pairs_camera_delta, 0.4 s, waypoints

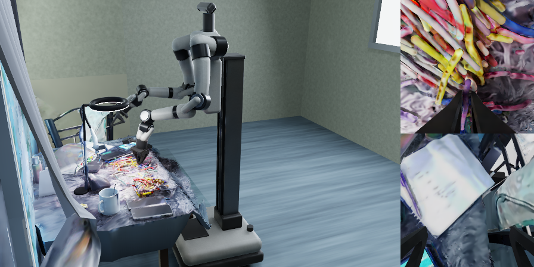R -503 -74 2203, -73 67 12, -33 -50 80, 89. L -308 147 1980, -14 89 42, 50 -31 81, 10. Base. Camera 835, 0 -94 -34

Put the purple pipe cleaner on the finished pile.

R: position x=+0 y=+0 z=+0 rotation rx=+0.0 ry=+0.0 rz=+0.1 | L: position x=-1 y=+0 z=-1 rotation rx=-0.2 ry=+0.0 rz=+0.1 grip=-10
